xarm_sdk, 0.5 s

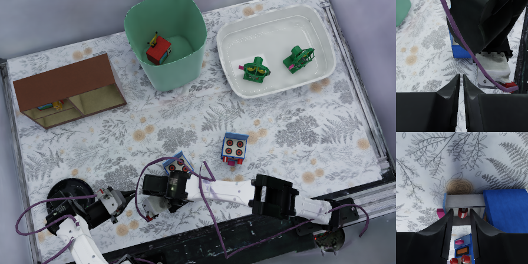R 198 82 27, 0 4 -100, 95 30 1, 26. L 214 236 162, 31 -91 -29, -95 -32 0, 4. Camera 57 88 1387, 22 -6 -97, -27 -96 0
right.set_servo_cartesian([197.5, 82.3, 27.5, 179.2, -2.4, 107.7])
right.set_gripper_position(241)
left.set_servo_cartesian([213.6, 235.7, 161.7, 179.3, -73.1, -70.4])
left.set_gripper_position(35)

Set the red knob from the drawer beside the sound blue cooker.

right.set_servo_cartesian([199.3, 77.4, 26.5, 178.5, -2.3, 107.5])
right.set_gripper_position(236)
left.set_servo_cartesian([213.5, 235.6, 161.5, 179.3, -73.1, -70.4])
left.set_gripper_position(31)
